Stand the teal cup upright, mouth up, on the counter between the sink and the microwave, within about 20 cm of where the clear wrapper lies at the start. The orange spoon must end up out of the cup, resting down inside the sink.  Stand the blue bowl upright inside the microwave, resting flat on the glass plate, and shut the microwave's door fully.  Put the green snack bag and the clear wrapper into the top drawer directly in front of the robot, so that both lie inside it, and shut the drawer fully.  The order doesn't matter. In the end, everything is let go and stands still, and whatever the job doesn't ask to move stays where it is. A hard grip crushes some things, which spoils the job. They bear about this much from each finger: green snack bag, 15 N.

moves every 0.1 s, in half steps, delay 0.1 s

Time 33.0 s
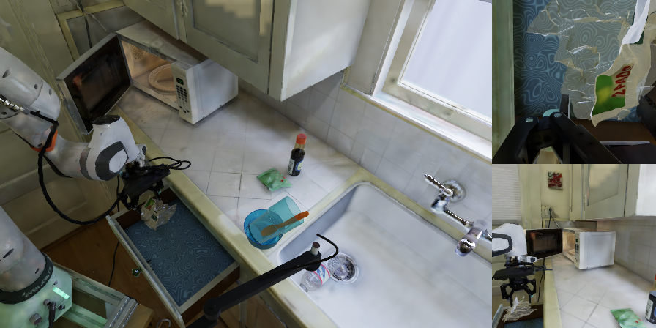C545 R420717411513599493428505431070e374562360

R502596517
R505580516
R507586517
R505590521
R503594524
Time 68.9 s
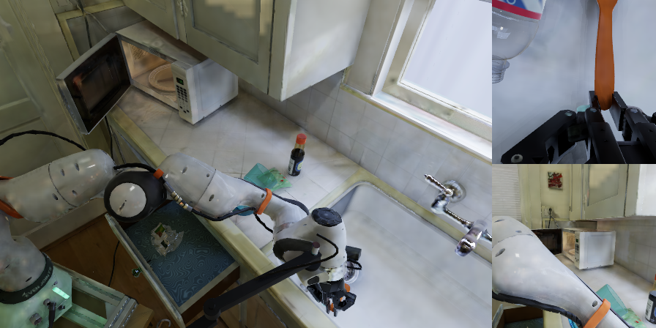C545 R564735335518594471585470456018e439638365

R511514508
R509506505
R506500501
R504496497
R502494496
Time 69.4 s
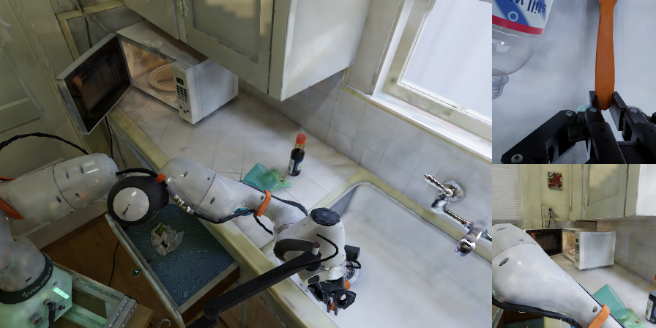C545 R566737336519594470585469457018e439641365

R501496498
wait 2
R496500503
R496500503
R496500503
R496500503
R496500503500500500524
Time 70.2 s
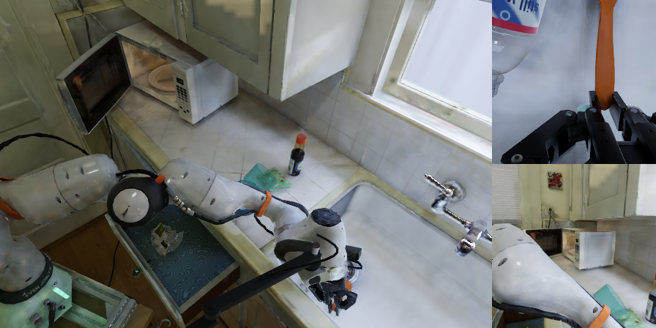C545 R566737335520593471584468457018e439641364

R496500503500500500524
R496500503500500500524
R496500503500500500516
R496500503500500500508
R496500500
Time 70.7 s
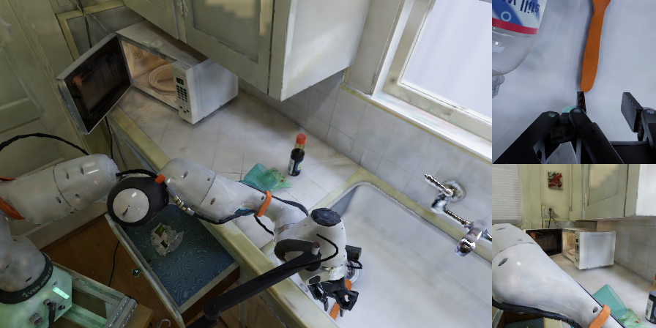C545 R566737336520594471585468457042e439641364

R496500500
R496500498
R496498498
R496496498
R498496499
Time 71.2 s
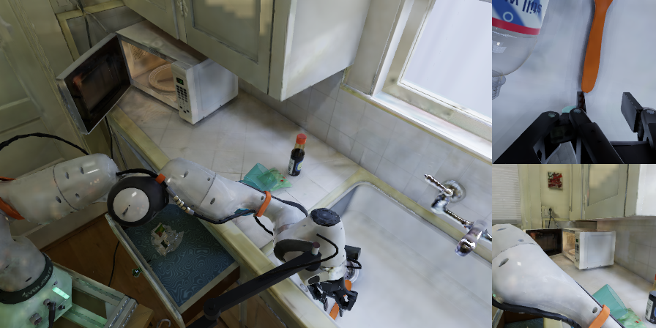C545 R566737336520593470584468457042e439641365

R497496501
R499456511
R501416521
R496378538502498501540
R488354550503496504540
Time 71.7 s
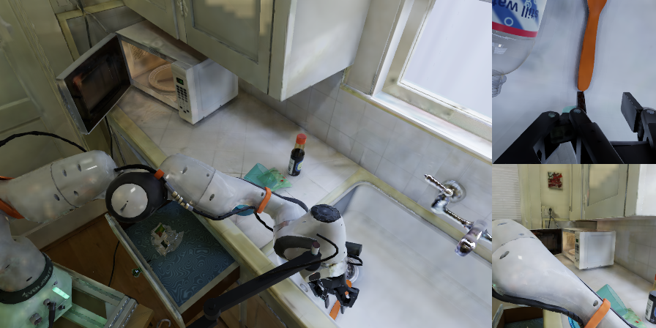C545 R568730338522593471583467456044e438635367

R470350561503490508540
R460354567501486512535
R451362567500480513527
R446366564500476513518
R438366558497468514510
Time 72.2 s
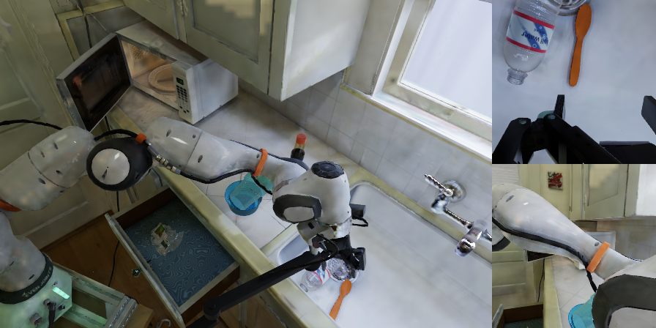C545 R565703354523594477587469461087e432618375

R433364551495460513500e435394538
R427366545493454514500e428392535
R424368542493450514500
R422370541493446514500
R424370537493444514500
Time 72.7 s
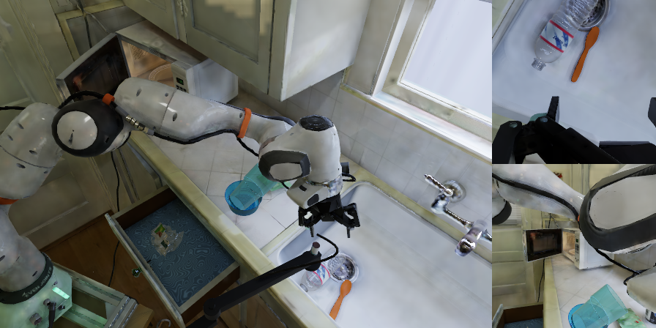C545 R556679366525595481595473487088e421600380

R424368533491444513500
R426366534492444511500
R430370531492446511500
R432376530493448510500
R452410514494464508500
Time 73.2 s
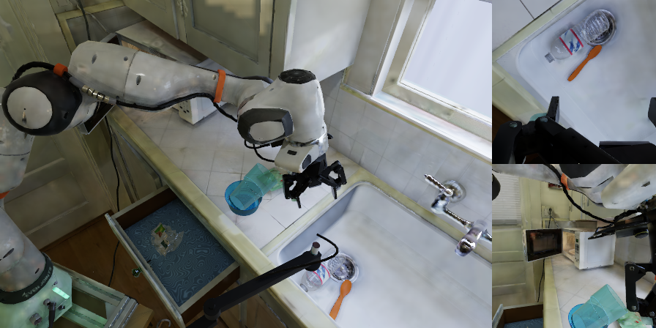C545 R545656377525596487595478520088e409585379

R471444496495478506500e474476493
R487474482494490503500
R497488476492494503500
R501492480492496503500
R506488485493498501500
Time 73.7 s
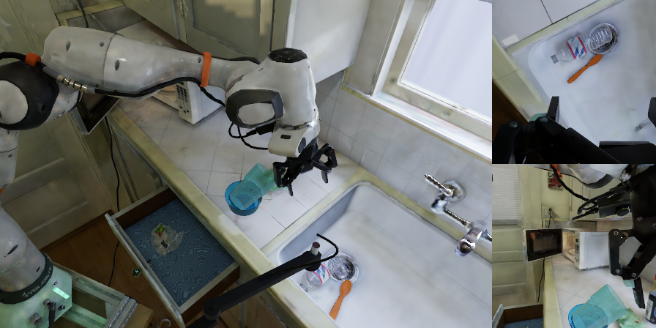C545 R540651378524596489594480529088e404580377

R507486486494498499500
R509488491
R509492496
R507496499
R506498501
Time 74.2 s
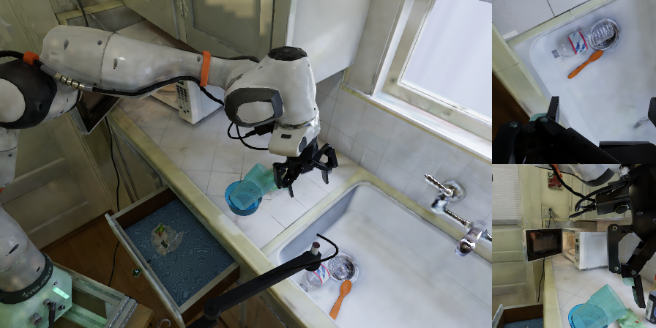C545 R540649376524596487593480530088e404580377

R506500501
R504500500
hold
hold
hold
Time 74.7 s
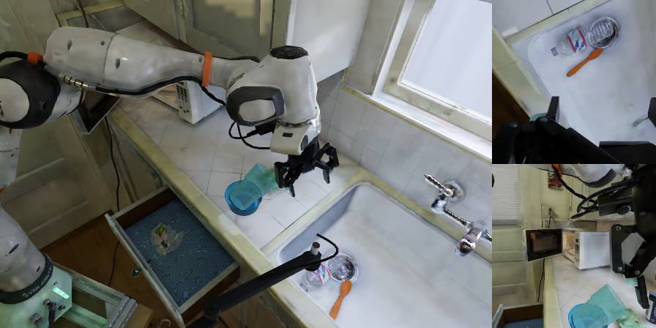C545 R541649376525596486593480531088e405581378

hold
R498502499502500501500e502498496
R494512499503494504500e501496489
R486526497503484506500e501490480
R476540499505470512500e498482470
R465554502507458513500e491472457
R450560510509446514500e482460443
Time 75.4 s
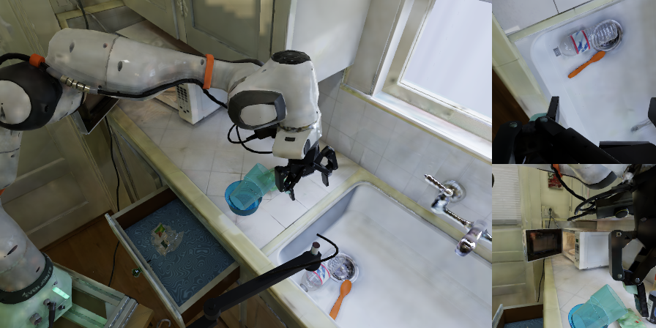C545 R540654375521597488591485539088e405580376

R436556523510436512500e469448434
R424546537511424508500e457440426
R411534553512414504500e446434422
R403520565509408500500e433430420
R394508573507402495500e423430422
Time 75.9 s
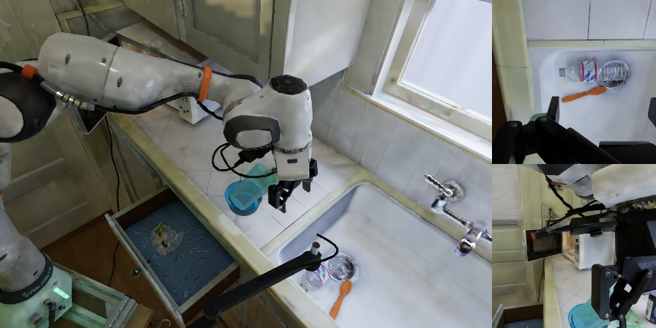C545 R531665380515599500567490574088e403575368

R387496579506398489500e415432424
R384486579501396485500e405436430
R382478576497398480500e401440435
R383474572494400477500e399446443
R386474563491404475500e397452451
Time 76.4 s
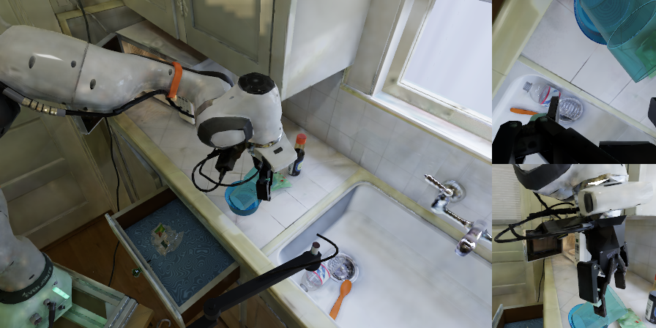C545 R515664394516598510511488599088e393567358

R394476553487412473500e400460459
R404480542486422475500e408466465
R415484533485434476500e415472472
R431488525488446480500e429478476
R447492515491460482500e444484482
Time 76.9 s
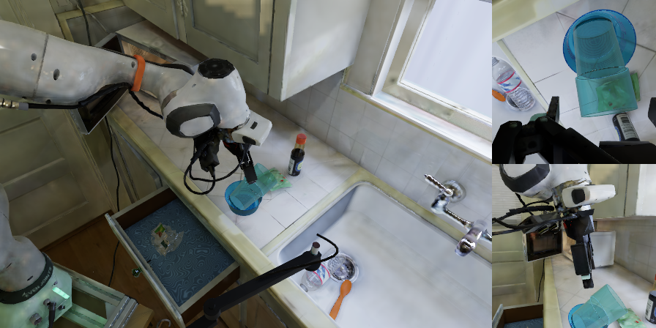C545 R501660403521597512466496594088e382562354

R466494505494476486500e457488487
R476496499497486489500
R484498496497490489500
R487498500498492490500
R487498502498492490500
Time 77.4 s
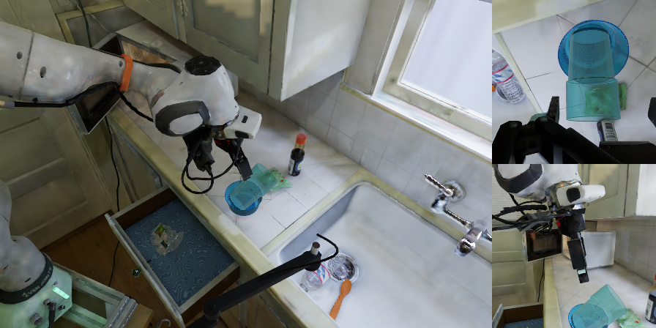C545 R498660404522597512458498591088e378561352

R487498502497494492500
R486498502499494493500
R488498501
R494498499
hold
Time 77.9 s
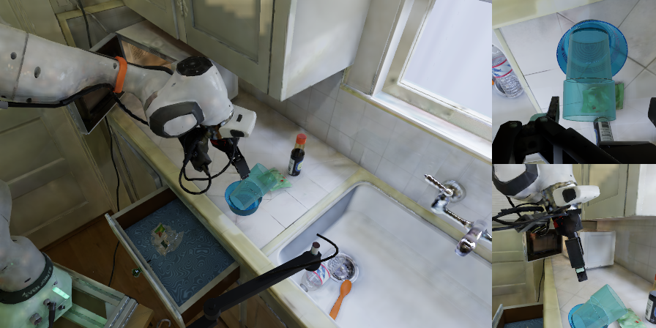C545 R496659404525596513455500590088e376561352

hold
R504502500
R504502500
R504502502
R504502502
R504502502
R504502502
R504502502
R504502502
R511532506
R518560509
R520570510499500502500
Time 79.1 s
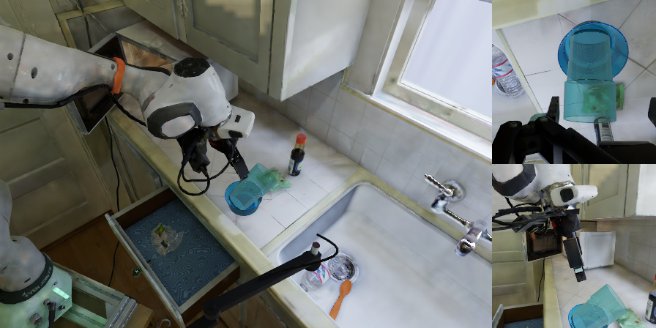C545 R497661404526596513455500589088e377561352

R523586512
R525592513
R523584512499498502500
R522576514
R520568513
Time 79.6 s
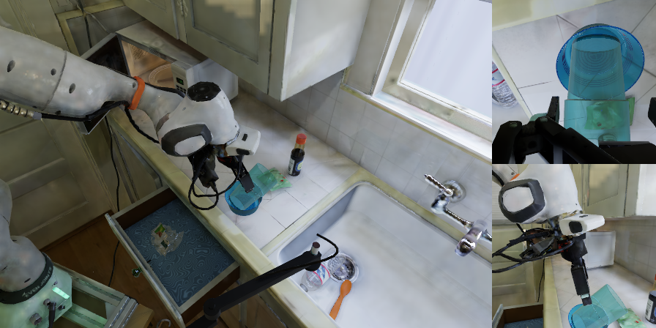C545 R500677405524596512455500589088e386564356

R519542512
R518536514
R519530515
R519530515
R516522513
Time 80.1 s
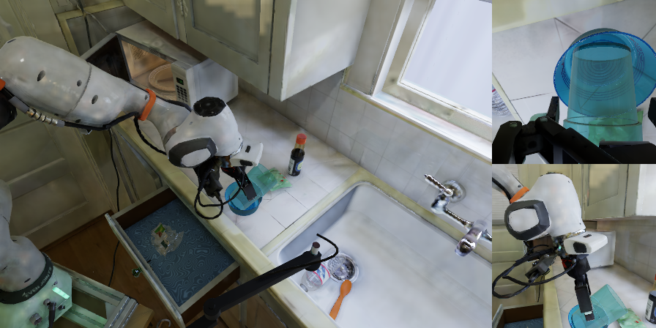C545 R502686406524596512455500589088e392566358

R517520511
R517518511
R517516511
R514518512
R514518512
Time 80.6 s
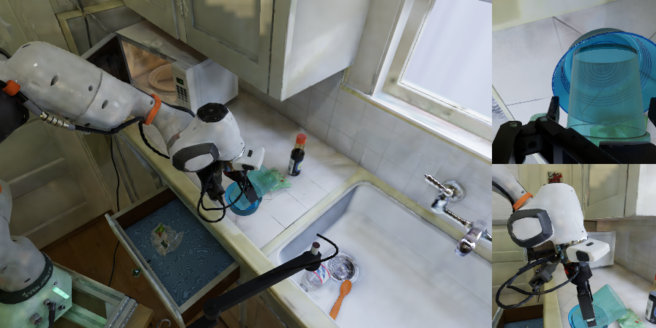C545 R503690406524596512455500589088e395568359

R514518512
R512514511
R512508511
R511502510
R511498510
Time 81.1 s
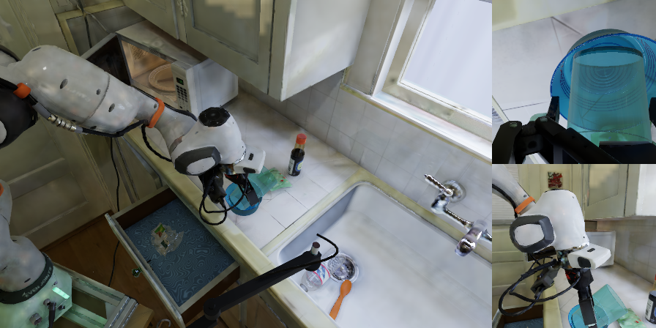C545 R503692407524596512455500589088e397569360

R509498509
R509498509
R508500506
R504500505
hold
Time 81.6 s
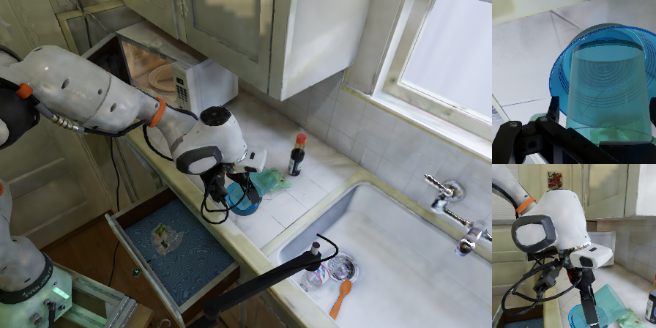C545 R505692408524596512455500589088e397569360

hold
hold
hold
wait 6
R499500497499500502460
R499500497499500502460
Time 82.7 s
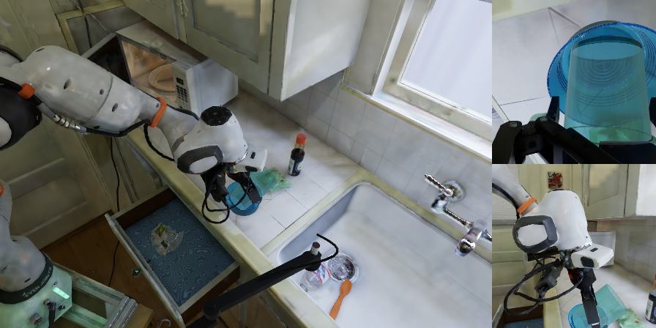C545 R505692408524596512454500589086e398570360

R498498499499500502460
R498498499500500500460
R498498499500500500460
R500498500500500500460
R500498500500500500460
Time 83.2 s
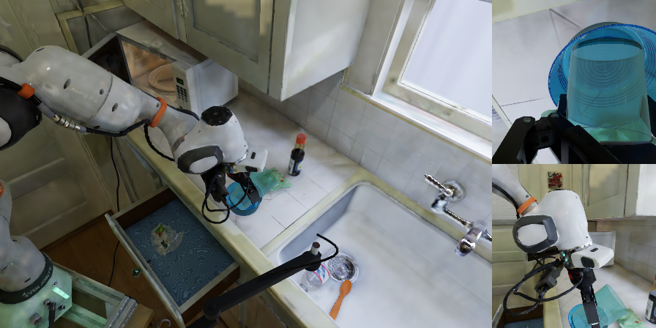C545 R505692408524596512455500589073e397569360

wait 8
R498462499501504498490
R498426499
R494390503502510496490
R488368510503512495490
R468398531503516490490
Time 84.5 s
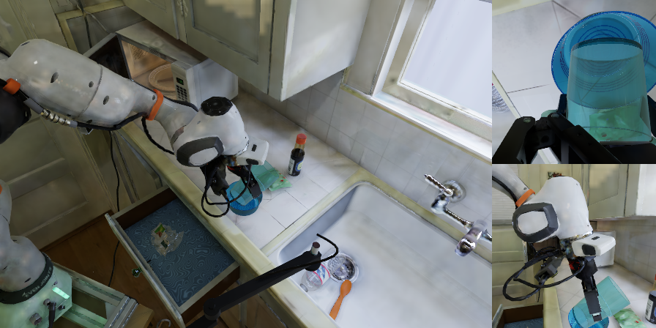C545 R505680408526596512457500590073e393567359

R451436551504518488490
R435474568505520487490
R441500553505516491490
R442508555507514486490
R444508556509514482490
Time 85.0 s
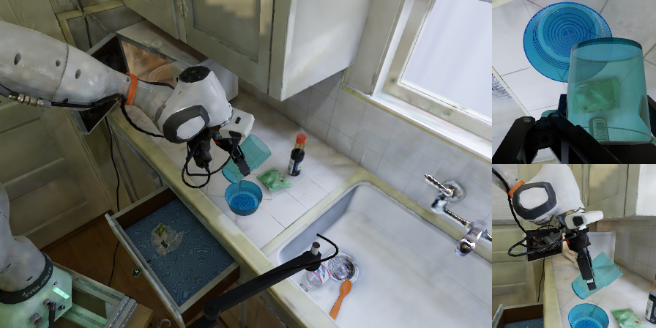C545 R498671419533594510465502594073e384564358

R437508564511516479490
R441506557511512483490
R436506562513512480490
R436504566513510475490
R433506573515512472490
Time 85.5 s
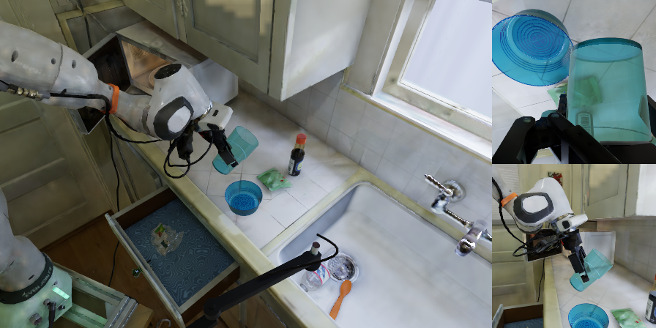C545 R490672430546588509473504596073e381563359

R439508561514508478490
R435510563516506479490
R434508567516506474490
R430508574517506473490
R422514581515506472490
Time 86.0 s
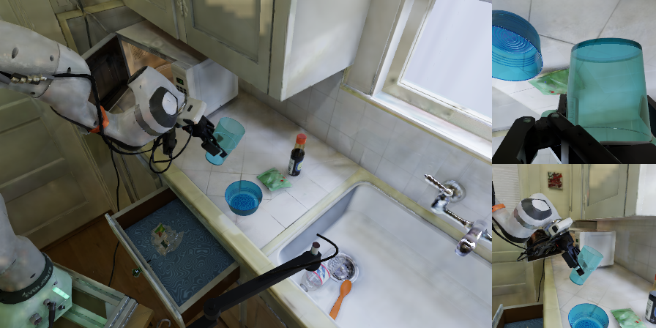C545 R482672441562577511479504598073e379563361

R421518583512506472490
R423520584512506472490
R425524587511504474490
R428528586510504476490
R435530581508502480490
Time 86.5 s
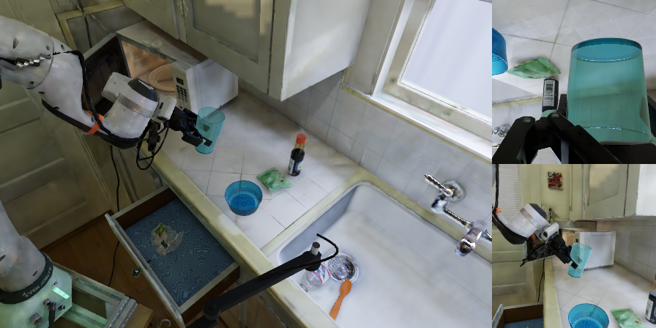C545 R470672455578562512483502599073e377563365

R438532585508500480490
R437536587506500480490
R442538580505500482490
R439546583505498482490
R440552581504498484490
